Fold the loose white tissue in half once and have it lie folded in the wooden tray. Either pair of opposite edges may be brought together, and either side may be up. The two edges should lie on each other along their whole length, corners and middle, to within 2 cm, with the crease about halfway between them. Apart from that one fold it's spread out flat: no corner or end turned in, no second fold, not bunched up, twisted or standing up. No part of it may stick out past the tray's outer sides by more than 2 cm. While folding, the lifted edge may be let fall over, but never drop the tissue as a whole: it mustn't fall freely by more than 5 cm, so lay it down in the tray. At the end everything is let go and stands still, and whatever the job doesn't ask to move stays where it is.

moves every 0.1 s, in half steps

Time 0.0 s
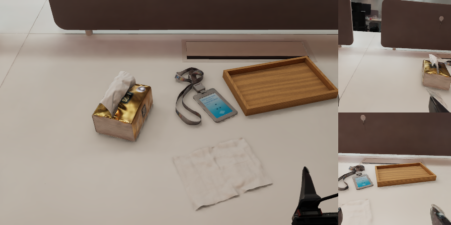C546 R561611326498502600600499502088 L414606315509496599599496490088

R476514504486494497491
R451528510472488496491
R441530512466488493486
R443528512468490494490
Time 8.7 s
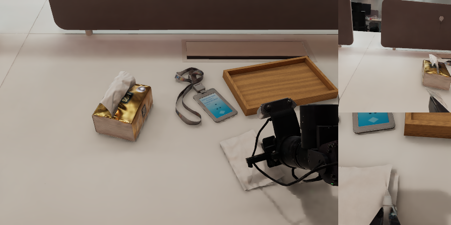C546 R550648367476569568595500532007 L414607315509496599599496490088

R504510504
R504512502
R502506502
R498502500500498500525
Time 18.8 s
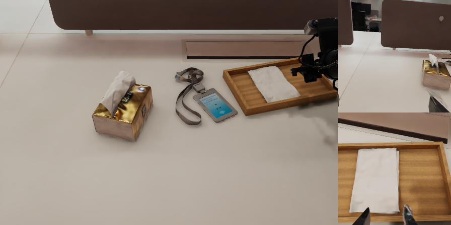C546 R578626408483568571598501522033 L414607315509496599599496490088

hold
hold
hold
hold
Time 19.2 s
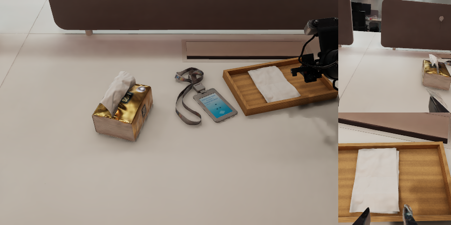C546 R578626408483569571598501522033 L414607315509496599599496490088

done
